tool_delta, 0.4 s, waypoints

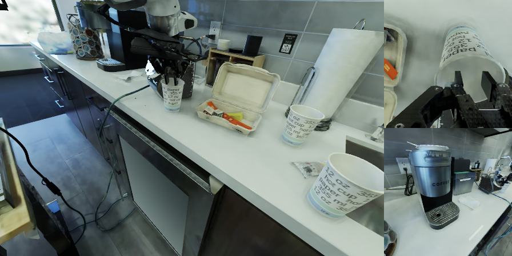R -58 185 567, 8 94 34, -97 -1 25, 32. Camera 302, 5 56 83, 100 -9 0

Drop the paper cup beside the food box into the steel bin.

R498499502500498499501
